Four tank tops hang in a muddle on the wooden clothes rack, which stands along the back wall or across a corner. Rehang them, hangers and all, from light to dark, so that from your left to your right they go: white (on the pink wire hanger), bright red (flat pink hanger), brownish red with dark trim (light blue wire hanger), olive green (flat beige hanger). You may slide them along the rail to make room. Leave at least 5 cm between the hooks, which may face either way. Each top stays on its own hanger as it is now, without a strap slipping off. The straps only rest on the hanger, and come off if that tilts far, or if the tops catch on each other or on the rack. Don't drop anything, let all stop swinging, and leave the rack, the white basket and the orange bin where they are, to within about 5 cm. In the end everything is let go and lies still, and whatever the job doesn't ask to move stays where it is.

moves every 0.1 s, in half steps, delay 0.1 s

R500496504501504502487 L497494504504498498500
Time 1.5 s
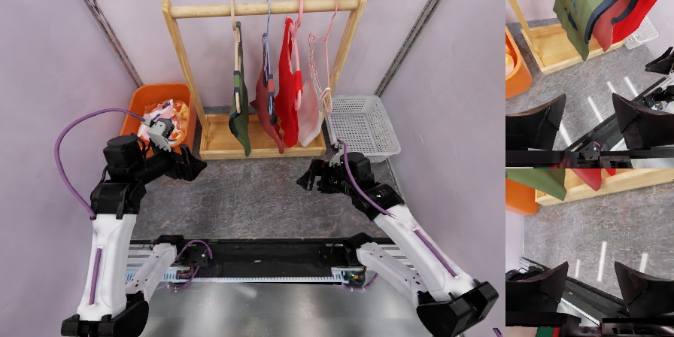C560 R542671337456562565587547515086 L450637340552543574585472456085

R500492509504508503487 L496490505505498497500
R500482521508516510491 L489474513514494492500
R499470532513524516500 L480456522522490490500
R496454543520532523500 L471430530533486486500
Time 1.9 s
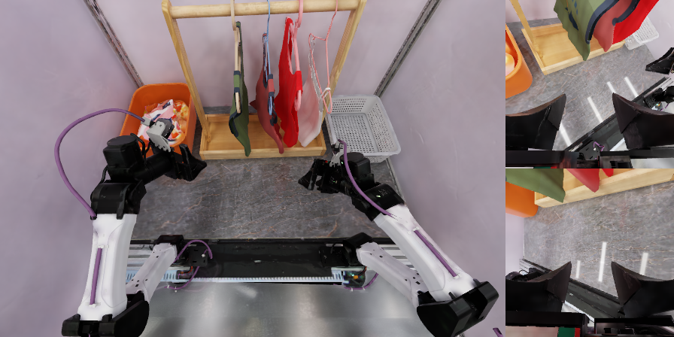C560 R542671338457561566587548512073 L449638341551542575586471457085

R496442550525536529500 L468410533542488486500
R497432552527538533500 L465396528550488486500
R500428555529540536500 L465388524555490488500
R501424552528538539500 L465386515556492494500
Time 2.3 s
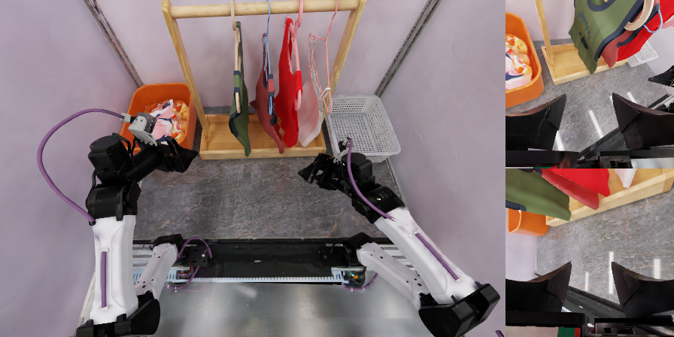C560 R542665343462552577583556503073 L443629345545527585588473462085

R502424549529538544500 L465384508557492496500
R504420544530536545500 L465382499558494502500
R504416541530534545500 L467384491556494506500
R509412536531532547500 L471386480555494513500
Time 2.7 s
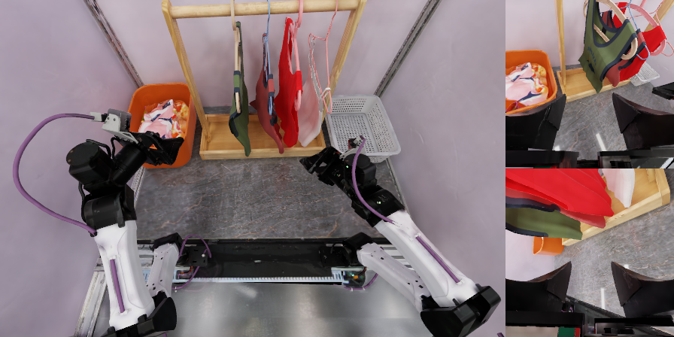C560 R542658348468538587572569496073 L436615347538505593591480464085

R509410534529532548500 L477388471555496517500
R513412527530530550500 L486400467550496520500
R514412525528528551500 L491414464544498522500
R518414520529528553500 L500434470533500518500
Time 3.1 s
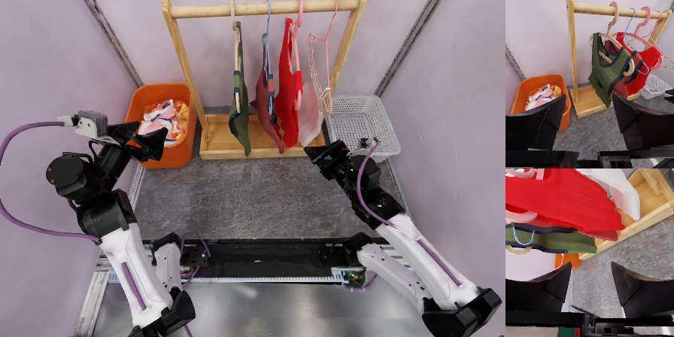C560 R543648352475523594557582495073 L430602344532486594594494467085

R519412517529526553500 L503452476525500516500
R519414510529524553500 L505468484515502510500
R522412506529522553500 L505482488508502507500
R524416503529520553500 L502488492506500503500
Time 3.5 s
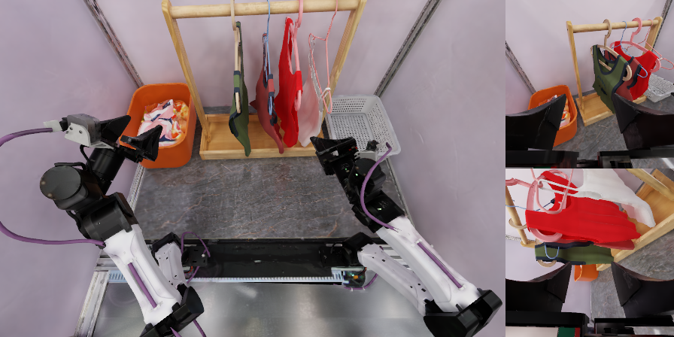C560 R545639354483509598538593499073 L430595341534478591594504466085

R525424500525518550500 L502492495
R522436499521516543500 L500492496
R520444498520512537500 L500494496
R517454498517510532500 L500494496
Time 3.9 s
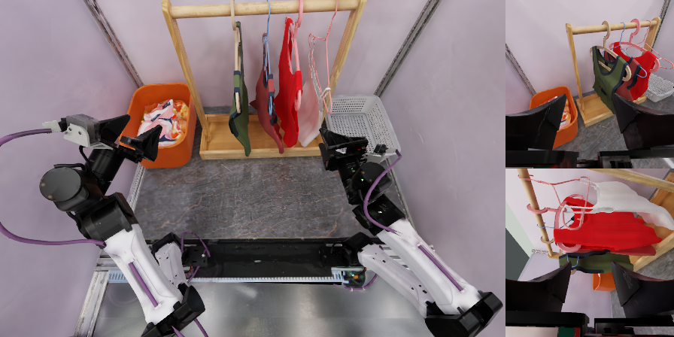C560 R548631355490497599519598505073 L430595341534477591594505466085

R514460497514508526500 L501496497
R513462495514506525500
R511466494513504520500
R511468494513504520500
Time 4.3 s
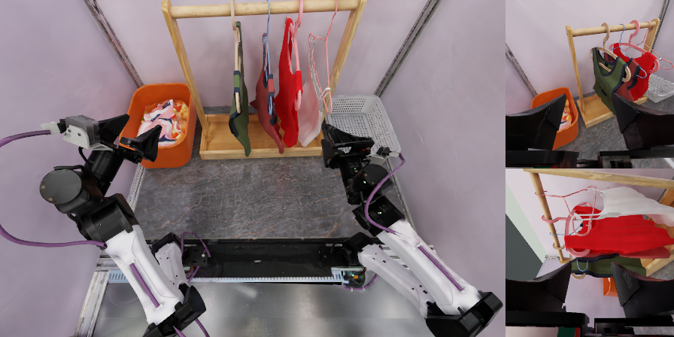C560 R550627355495492600509599509073 L430594340534476591594506466085

R509470495512504518500
R507476496510504515500
R503480496509502511500
R503484496507500508500
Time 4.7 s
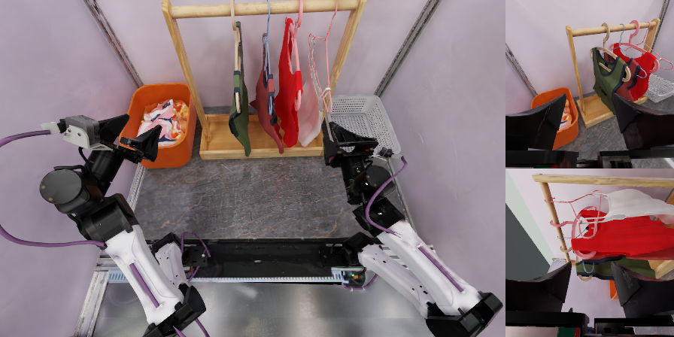C560 R551624354498488599503599512073 L430594340534476591594506466085

R501488497506500506500
R501490497506500506500
R501490497506500506500
R501492497505500504500
